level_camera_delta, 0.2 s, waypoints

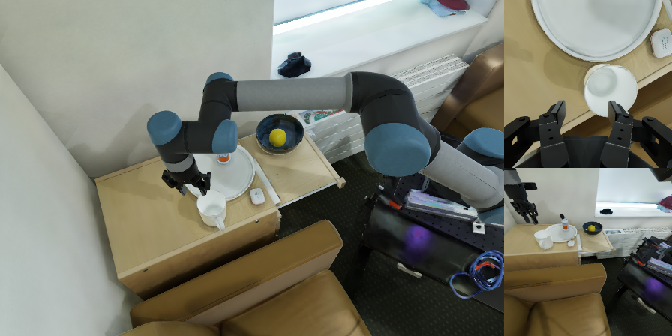R -173 831 462, 8 100 -1, 99 -8 -9, 51. Camera 1042, 0 84 55, 100 0 0

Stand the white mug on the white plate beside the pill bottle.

R501515499501500500487
